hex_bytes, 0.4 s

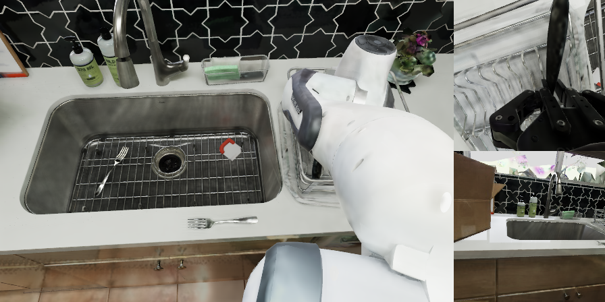R 259 672 416, 0 100 0, -95 0 31, 19. Camera 741, 1 86 52, 100 -1 0

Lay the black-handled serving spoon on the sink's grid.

7FF8058017F4800806FFF
